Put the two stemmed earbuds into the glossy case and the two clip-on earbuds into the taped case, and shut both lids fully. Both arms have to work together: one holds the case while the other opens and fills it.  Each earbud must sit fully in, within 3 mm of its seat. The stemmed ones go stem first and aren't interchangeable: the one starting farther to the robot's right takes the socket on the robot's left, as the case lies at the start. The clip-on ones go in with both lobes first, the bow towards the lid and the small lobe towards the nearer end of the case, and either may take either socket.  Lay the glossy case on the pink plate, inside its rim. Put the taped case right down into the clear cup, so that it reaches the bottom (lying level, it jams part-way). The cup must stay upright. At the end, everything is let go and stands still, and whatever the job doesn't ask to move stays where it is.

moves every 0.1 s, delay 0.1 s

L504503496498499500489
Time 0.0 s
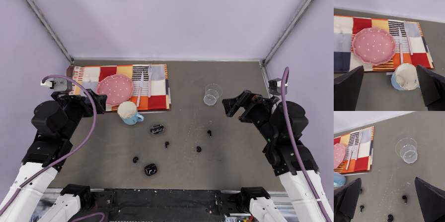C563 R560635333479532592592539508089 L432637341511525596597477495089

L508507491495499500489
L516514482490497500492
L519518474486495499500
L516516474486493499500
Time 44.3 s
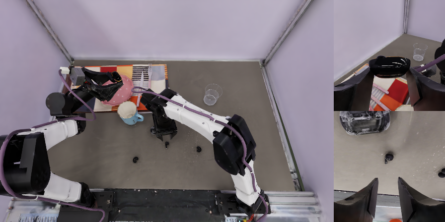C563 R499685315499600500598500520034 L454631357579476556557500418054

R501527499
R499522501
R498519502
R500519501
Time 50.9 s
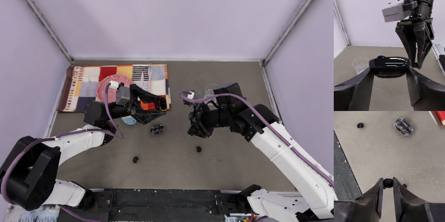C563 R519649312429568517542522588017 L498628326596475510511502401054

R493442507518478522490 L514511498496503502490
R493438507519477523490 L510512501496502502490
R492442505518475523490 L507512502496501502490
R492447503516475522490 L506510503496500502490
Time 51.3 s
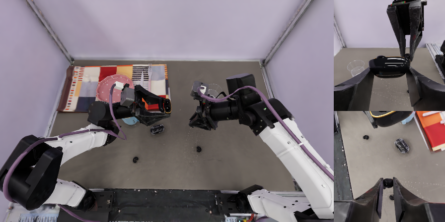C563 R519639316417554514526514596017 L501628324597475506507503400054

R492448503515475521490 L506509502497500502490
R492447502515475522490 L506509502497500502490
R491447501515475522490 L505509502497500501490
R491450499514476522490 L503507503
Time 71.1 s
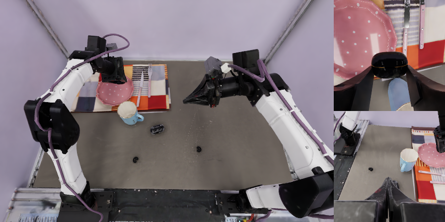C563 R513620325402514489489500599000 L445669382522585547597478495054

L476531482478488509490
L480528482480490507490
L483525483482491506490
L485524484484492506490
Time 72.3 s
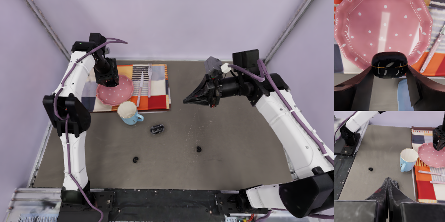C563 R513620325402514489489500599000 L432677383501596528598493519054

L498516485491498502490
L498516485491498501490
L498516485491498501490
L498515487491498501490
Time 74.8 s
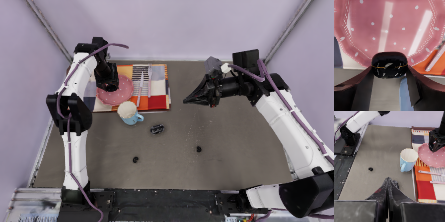C563 R513620325402514489489500599000 L431682379499598520598497521054

L500524499
L500516502
L500509505504500500490
L500504505504500500490
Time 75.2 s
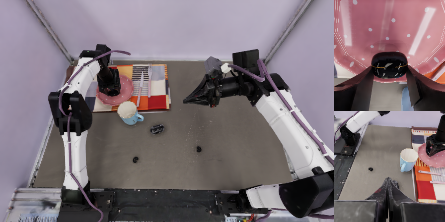C563 R513620325402514489489500599000 L431691378498599517598498522054

L500503503503500500490
hold
L500501500
L500503499
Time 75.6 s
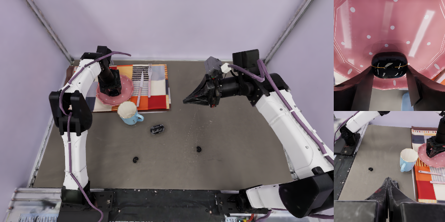C563 R513620325402514489489500599000 L431694379498598519598497521054

L500505498
L500502498
hold
L499497499
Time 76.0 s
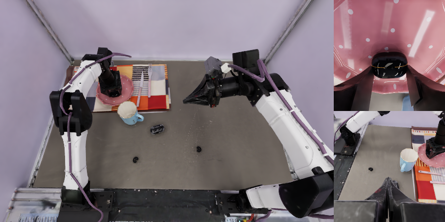C563 R513620325402514489489500599000 L431696379499598519598497521054

L499497498
L499497498
L500497498
L500497499
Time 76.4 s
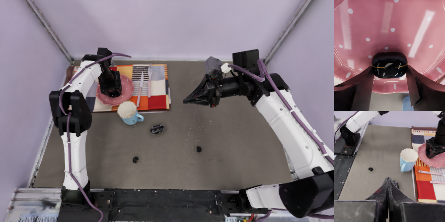C563 R513620325402514489489500599000 L431696379499598519598497521054

L500498500
hold
hold
hold
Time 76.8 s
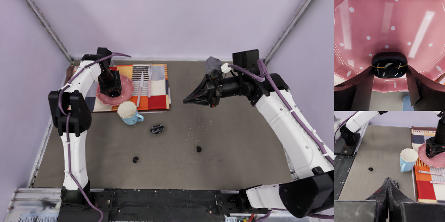C563 R513620325402514489489500599000 L431695379498598520598497521054

hold
R502503496497502500500 L500500500500500500519
R504505493495503500500 L500500500500500500519
R509512485489508500500 L500500500500500500517
R513517477485512500500
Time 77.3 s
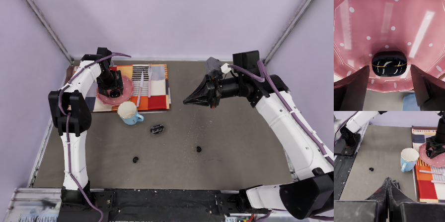C563 R513621324401514490490503599000 L431695379498598520598497521070

R516520472481515500500 L500494499
R515517474481517500500 L500487499
R513517480480517501500 L501472496
R512520484479517500500 L501459494
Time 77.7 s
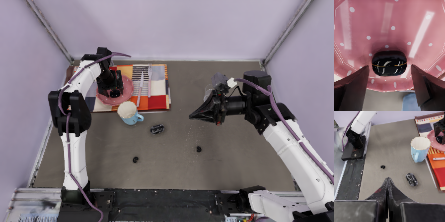C563 R518626315401513498501518598000 L431695379498598520598497521071

R509517490482515500500 L501457493
R508517491483515500500 L505456487501504500487
R508519490482515500500 L511459479499508500487
R507519492484514500500 L512470477498509501490
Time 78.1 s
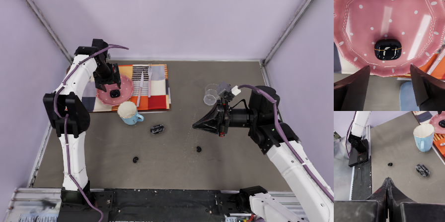C563 R521632308402514511515536592000 L431682379499597524598496521064

R506520493483514500500 L519475473498515501500
R506521494483515500500 L524481469497519502500
R505522494484514500500 L522487470497519502500
R504523494482515500500 L526486471499521502500
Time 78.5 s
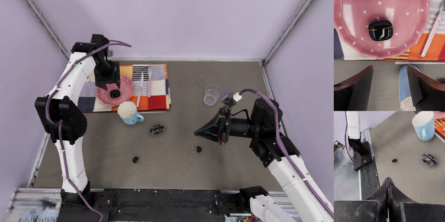C563 R523637304403516519525550583000 L437671373500596526600497509059

R503523496481516500500 L528487470499523501500
R502521498484514500500 L522492476499520501500
R500523498482515500500 L526495478500522501500
R498524497481516501500 L529500476500524501500
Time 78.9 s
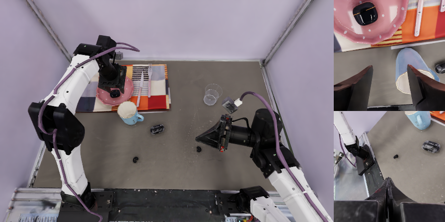C563 R525642302407520529535562570000 L444665364503596527599500490059

R497521498484513501500 L523504480499520500500
R496523499483514501500 L528505478499522500500
R495522501482516501500 L531505479500523500500
R495521501486513500500 L524508482499519500500
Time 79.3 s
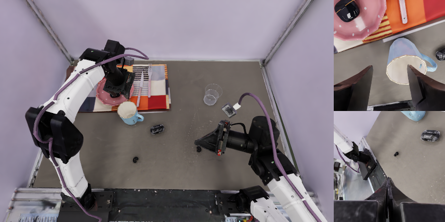C563 R524646300410525535542571557000 L450664358506596526596502473059

R494522501484515500500 L528507479499521500500
R493522504483517500500 L531507478500524500500
R494521503486514501500 L524507482499519500500
R494522504485515501500 L527507479499522500500
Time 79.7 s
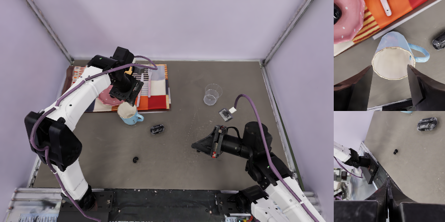C563 R522651299414531540547579540000 L457665351508597525589504455059

R493521507485517501500 L531507478499523500500
R493516506488514501500 L524508480498519500500
R494514506491512501500 L527508477498521500500
R497512508493511501500 L530508475499523500500
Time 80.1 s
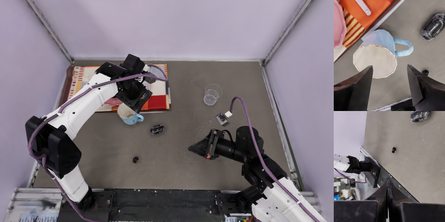C563 R520657298419539544552583520000 L466665343512597523577505437059

R498510506496508501500 L523508479498519500500
R498508504498506502500 L527509477498521501500
R498506504500504502500 L530511476498523501500
R498505503500503501500 L523512480498518501500
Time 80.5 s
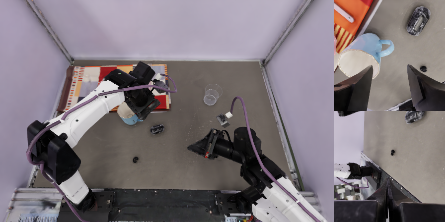C563 R520659299422542547553584512000 L473666336515597521564507423059

R497504503 L520521481497516501500
R497503503 L516527487497513500500
R498503502 L513531489496512501500
R499502502 L514530491496511500500
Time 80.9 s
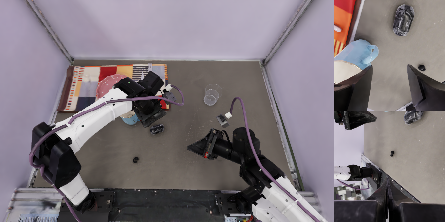C563 R520659299423542548553584511000 L478669331515597518552508415059

L515526492497510500500
L513527493497508500500
L510527494496506500500
L508525495495505501500
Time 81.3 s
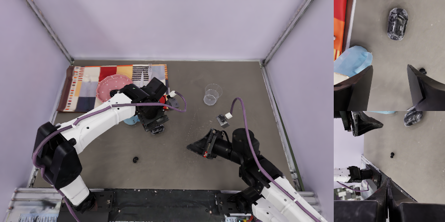C563 R520660300423541549552585511000 L480674329516597517545508411059

L507524495495505501500
L507526494495505501500
L507529493494505502500
L506529493494504502500
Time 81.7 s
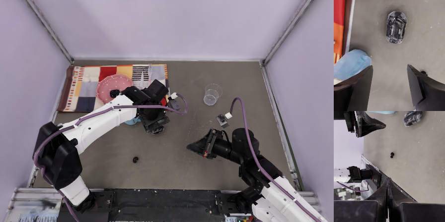C563 R520660300423541549552585511000 L481676329517597518543509410059

L505525494494504502500
L504524494494503502500
L503522494494503502500
L503522494494503502500
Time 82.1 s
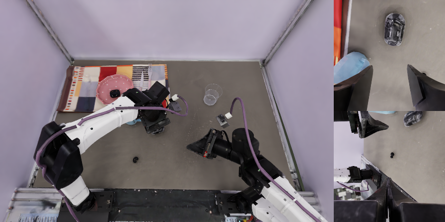C563 R520660300423541549552585511000 L482677328517597518542509410059

L502522494493503502500
L502521494493502502500
L502519494494502502500
L501512495496501501500
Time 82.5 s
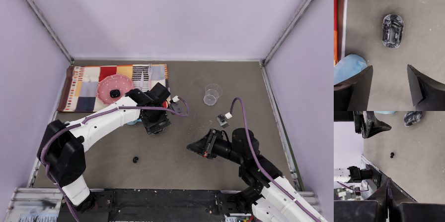C563 R520660300423541549552585511000 L482681328516598514541507409059

L501503497
hold
L501498501
L500498501
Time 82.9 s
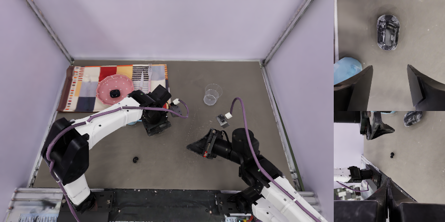C563 R520660300423541549552585511000 L483683327516598511540504408059

L500498501
L500498501
L500498501
L500498501
L500498501
L500498501
L500498501
L500498501
L500498501
L500498501
L500498501
hold
L500498501
L502503502
L503508504
L506518506
L508526508
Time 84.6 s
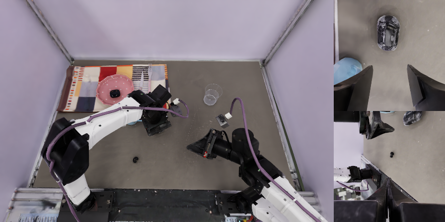C563 R520660300423541549552585511000 L483683327516598512540504408059

L508532507
L505527504
L504524502
L503521500
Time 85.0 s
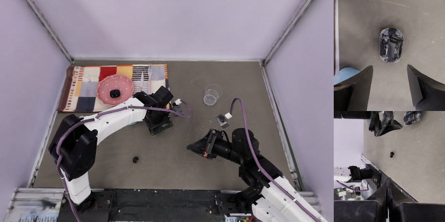C563 R520660300423541549552585511000 L485689330517598513540505409059

L502523499
L500525498
L499525497498500502500
L499521497
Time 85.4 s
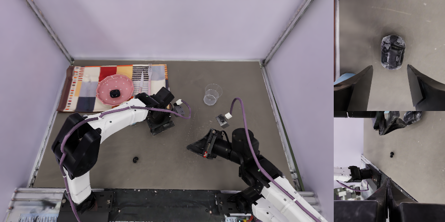C563 R520660300423541549552585511000 L487691331518597514540505408059

L499520497
L499520497498500502500
L499520496498500502500
L498519495497500503500
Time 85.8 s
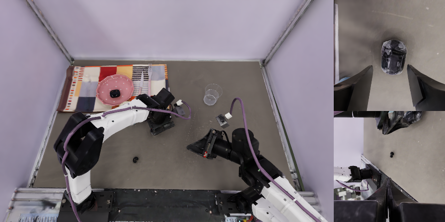C563 R520660300423541549552585511000 L487694331518597514540506409059

L497516494497500503500
L497514494497500503500
L497512495498500502500
L497512495
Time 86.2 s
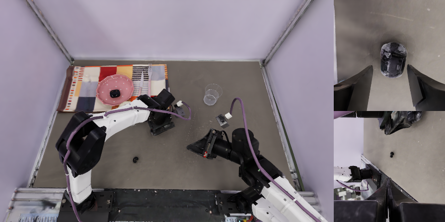C563 R520660300423541549552585511000 L487695331518597514540505408059

L497511495
L497509496
L498505498
hold
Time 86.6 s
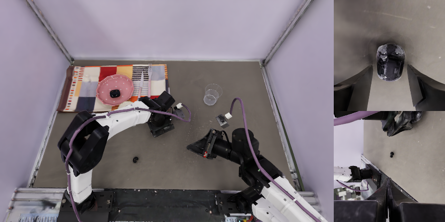C563 R520660300423541549552585511000 L487698330516598512539504408059

hold
hold
hold
hold
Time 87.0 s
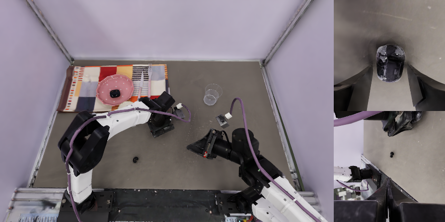C563 R520660300423541549552585511000 L487698330516598512539504408059

hold
L500500500
L500500500500500500461
L500500500500500500461
L500500500500500500473
L500500500500500500481
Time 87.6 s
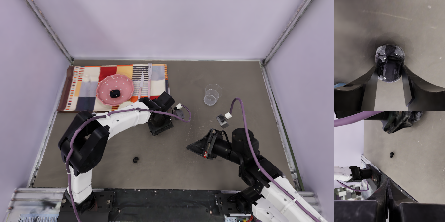C563 R520660300423541549552585511000 L487698330516598512539504408040

L500500500500500500481
L500500500500500500481
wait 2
L500494500
L499489499
L498474498
L497460496500501499490
L501452492502504495490
L507446490505507489490
L513450485508511483490
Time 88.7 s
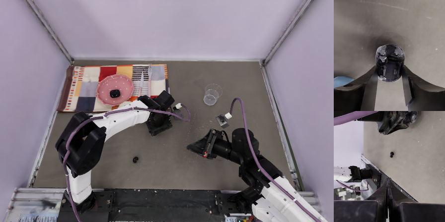C563 R520660300423541549552585511000 L485695328515598510539503408040

L515460477508515480490
L518471474508518479490
L524473478509519477490
L528471482510519475490
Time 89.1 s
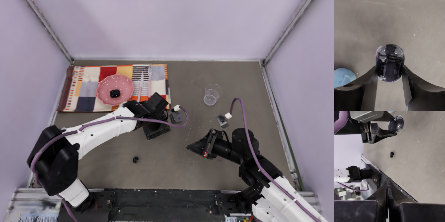C563 R520660300423541549552585511000 L486684321531594513531503405040

L530469483511520473490
R488506507500500500540 L529468485511519473490
R476512514500500501540 L529468485511518474490
R475511516501500501540 L526472491510515479490
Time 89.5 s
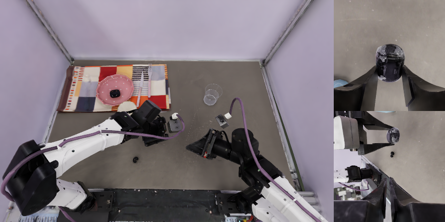C563 R518660300422541548552585512022 L490680314550585513518504402040

R476512522501503501514 L523475494509513483490
R480506524504505502510 L520478497507510486490
R480497523506505504500 L516481498506509489490
R481498522505505504500 L513483498505507491490
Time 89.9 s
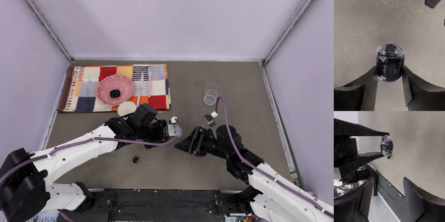C563 R511668303422545544554583510051 L494677311561578512511507401040

R484495521505505504500 L511483499505506492490
R485492521505505504500 L510485500505505493490
R487491519505504504500 L509485500504505493490
R488489518505504504500 L509485501504505494490
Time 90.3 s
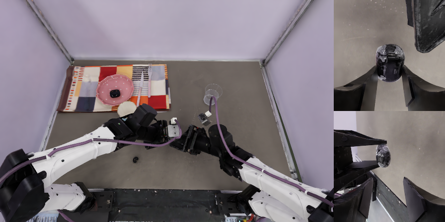C563 R507671305423546544555583509051 L495677311563577512510507401040

R489487517505504504500 L508486500504504495490
R489487516505504504500 L505490501503503496490
R489489516504503503500 L503495501502501498490
R490490516504503503500 L501498501
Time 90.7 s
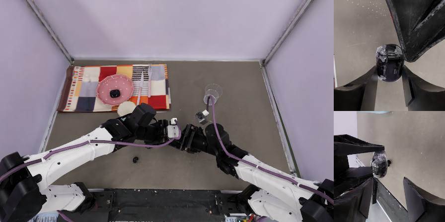C563 R504672307422544545554584510051 L497673311567573512506510401040

R492490514503503503500
R494488512504503503500
R495487511504503503500
R495487511504503503500
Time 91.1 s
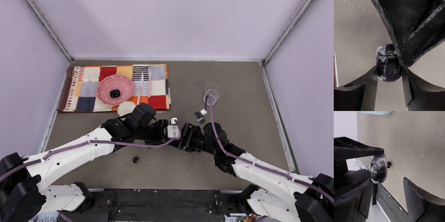C563 R503672308422544545554584510051 L497673311568572512506511401040

R496488511503503503500
R496488511503503503500
R497490509503503503500
R498494506502502502500
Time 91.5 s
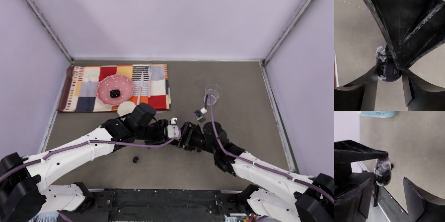C563 R503671309422543546553584511051 L497673311568572512506511401040

R500498503
hold
hold
hold
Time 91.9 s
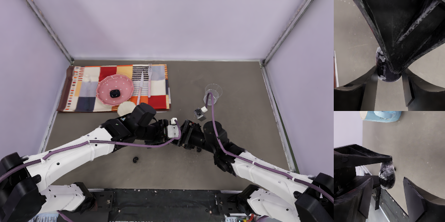C563 R502669311422540548551585512051 L497673311568573512506511401040

R500501499499500499460
R500501499500500499460
R500501500500500499470
R501502499499500499486
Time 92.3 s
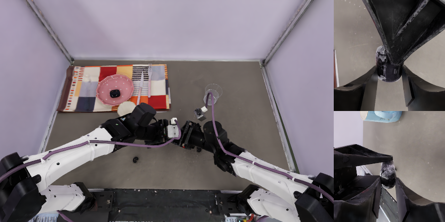C563 R502669311422540548551585512025 L497673311568573512506511401040

R501502499500500499486
R501502499500500499486
R501502499
R501502499
R501502499
R501502499
R501502499 L500501500499500500521
R501502499 L500501500499500500521
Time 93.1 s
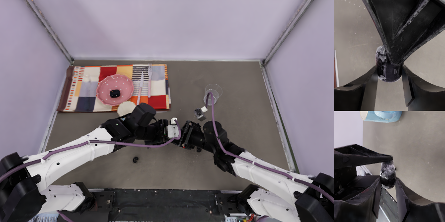C563 R502669311422540548551585512025 L497673311568573512506511401040

R501502500 L500501500499500500519
hold
hold
hold
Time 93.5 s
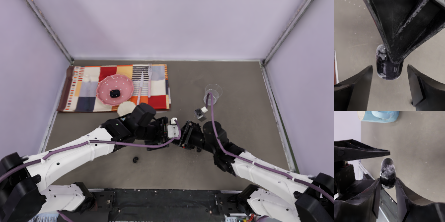C563 R502670311423542549553584511025 L497673311567573512506511401059

hold
L497496499
L493492498
L484481496
L476470496499500499500
L477465499496496499525
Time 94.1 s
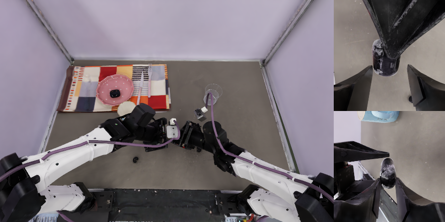C563 R502670311423542549553584511025 L494673310566575511507508401059

L482467500493493500525
L489480499486490502517
L492492498481486504500
L494498499477483505500
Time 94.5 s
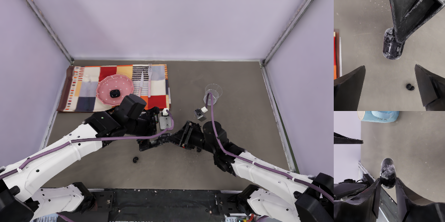C563 R502670311423542549553584511025 L490662312566574512514504401084

L495501499475482506500
L495500499475481505500
L494498500475480505500
L495498499475480505500
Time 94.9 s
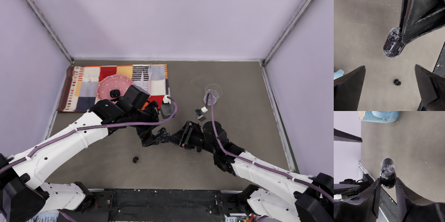C563 R502670311423541549553584511025 L490661313560579508529488405084

L496498499474480505500
L496499499474480505500
L496499498474480505500
L497500498474480505500
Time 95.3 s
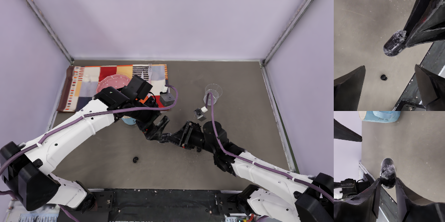C563 R502669311423541549552585512025 L490660315555584502550469419084

L499501498474480504500
L500502498474480504500
L500503498474480504500
L501502499475480505500
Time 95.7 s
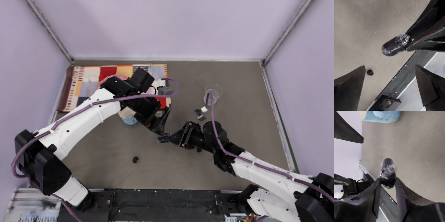C563 R502669311423541549552585512025 L490660317551586494565456438084

L502501499475480504500
L502501499475480504500
L502502499474480504500
L502502500474480505500
